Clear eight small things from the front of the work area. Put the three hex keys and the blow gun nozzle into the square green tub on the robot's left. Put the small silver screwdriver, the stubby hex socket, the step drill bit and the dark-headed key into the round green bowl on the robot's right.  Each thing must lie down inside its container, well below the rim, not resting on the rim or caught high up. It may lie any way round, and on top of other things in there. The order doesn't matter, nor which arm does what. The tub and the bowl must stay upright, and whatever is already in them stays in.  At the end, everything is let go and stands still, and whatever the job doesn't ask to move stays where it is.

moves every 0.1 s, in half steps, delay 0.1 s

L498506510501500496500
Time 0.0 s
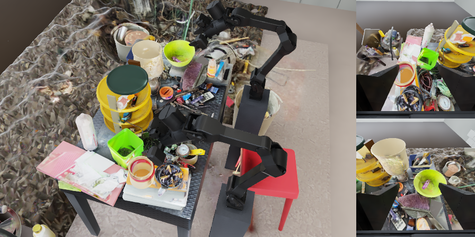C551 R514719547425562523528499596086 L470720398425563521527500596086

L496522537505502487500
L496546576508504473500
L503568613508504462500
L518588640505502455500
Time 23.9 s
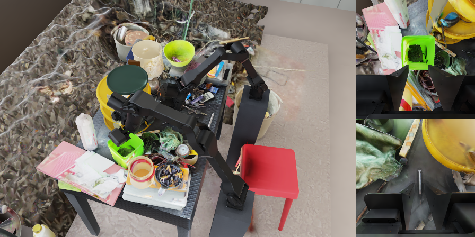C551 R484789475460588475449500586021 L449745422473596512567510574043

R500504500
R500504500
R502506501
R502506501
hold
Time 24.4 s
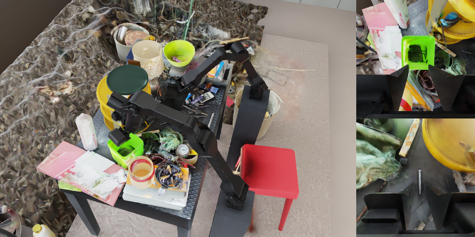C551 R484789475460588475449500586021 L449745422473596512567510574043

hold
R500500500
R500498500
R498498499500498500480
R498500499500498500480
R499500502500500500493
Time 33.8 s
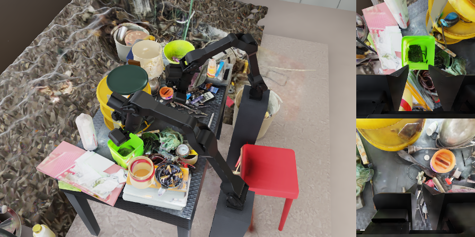C551 R496769502471595505513499599007 L449745422473596512567510574043

R525444589497512497494
R525442589497512497494
R526442587499512497494
R525444589499512497494
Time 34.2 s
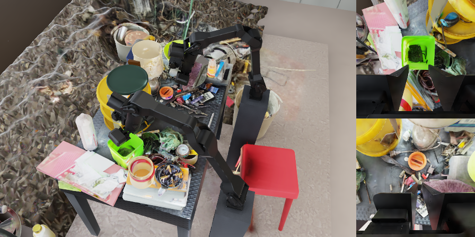C551 R501758520473596506522500598007 L449745422473596512567510574043

R523442589499512497494
R523442589497514497494
R526444587497514497494
R526444587499512497494
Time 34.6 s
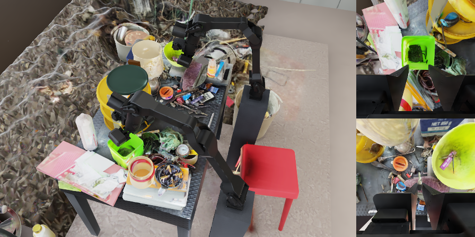C551 R505746538476597507531501595007 L449745422473596512567510574043

R525444589500512496494
R514466553499506497494
R505490515
R499502497
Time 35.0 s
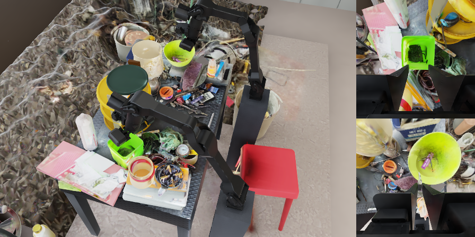C551 R509738552479597508537501593007 L449745422473596512567510574043

hold
hold
hold
hold
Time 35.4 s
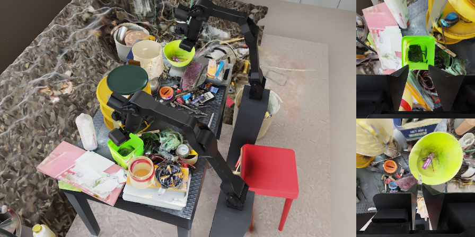C551 R509738551479597507537501593007 L449745422473596512567510574043

R491514512
R472552543500502494494
R459598578499502487494
R459626598498500484494
R472624594499500487494
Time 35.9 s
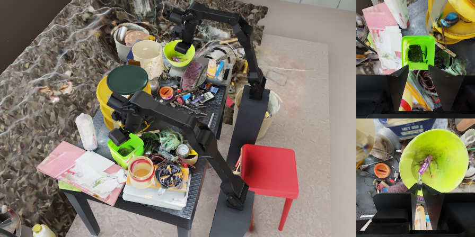C551 R504751561484599506538500593007 L449745422473596512567510574043

R486588563499500491494
R496538526
R500508506
R500500500
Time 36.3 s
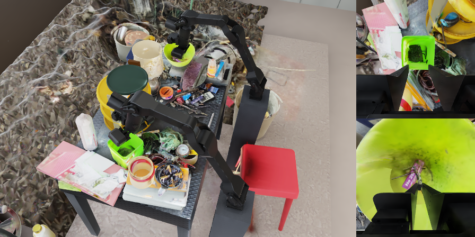C551 R501766572489599505538499593007 L449745422473596512567510574043

hold
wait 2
R502498501500500500514
R502494501500500500514
R506466490500500504519
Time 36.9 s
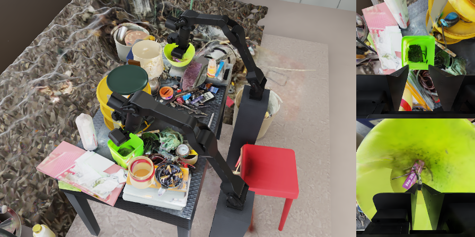C551 R501766572489599505537499593016 L449745422473596512567510574043

R511440477503498508500
R523430453505496515500
R533436433504494517500
R539438423505492519500
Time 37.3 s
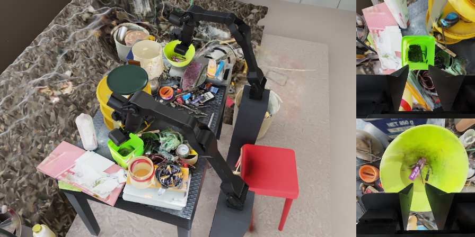C551 R505755566482598508535499593025 L449745422473596512567510574043

R540434419505492521500
R540436419504492523500
R540436419506492524500
R525462452503494514500
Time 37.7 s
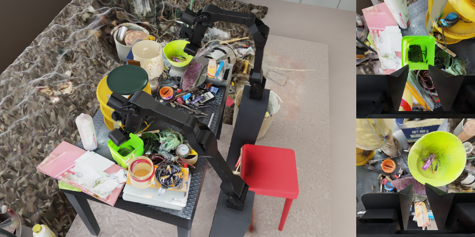C551 R512742550467594510530501595025 L449745422473596512567510574043

R508486484
hold
hold
hold
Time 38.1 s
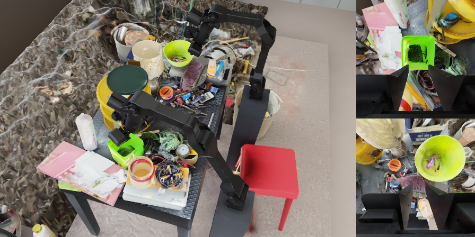C551 R514738546463593510529501596025 L449745422473596512567510574043

hold
R491508490501500498500
R468530462496494494500
R444560418494488489500
R430590378492482482500
R435612343494480478500
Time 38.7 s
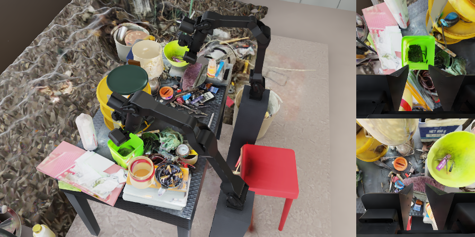C551 R507747534469595505523502597025 L449745422473596512567510574043

R450624326496478477500
R476628321500480478500
R498618336502482479500
R511596369504484484500
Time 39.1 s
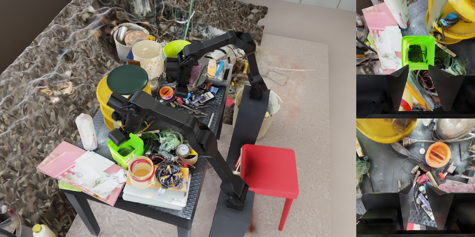C551 R499771500484599501508501600025 L449745422473596512567510574043

R512558421503490493500
R505524470
R501504496
hold
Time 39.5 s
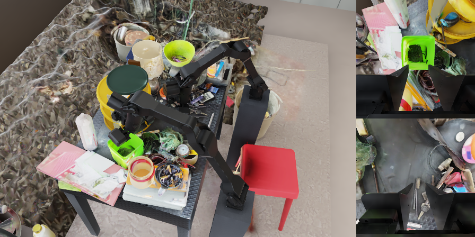C551 R501782486489599501502499600025 L449745422473596512567510574043

hold
hold
R497510501
R496522500
R496522500501502498500
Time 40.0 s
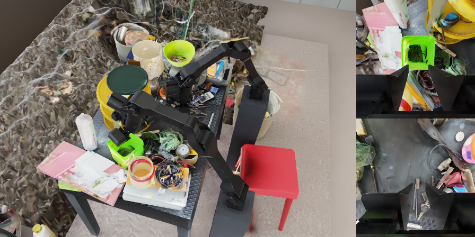C551 R501783487488599501502499600025 L449745422473596512567510574043

R497520501
R497518501
R498516499
R498512499
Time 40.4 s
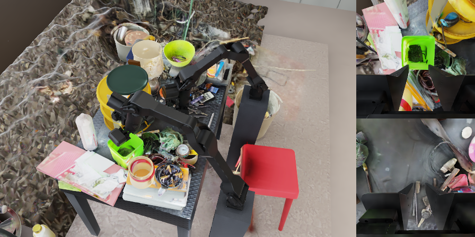C551 R500787487489599502503498600025 L449745422473596512567510574043

R500508500500500500485
R500504500500500500485
R502502501500500500492
hold
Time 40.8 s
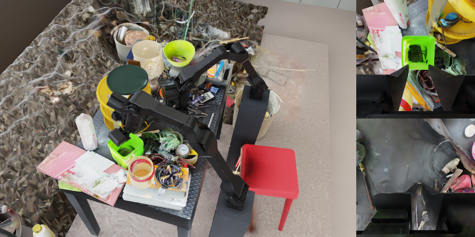C551 R500788487489599502503498600008 L449745422473596512567510574043

R502502501500500500492
R500500500500500500493
R502460507500502500494
R501420513500502500495
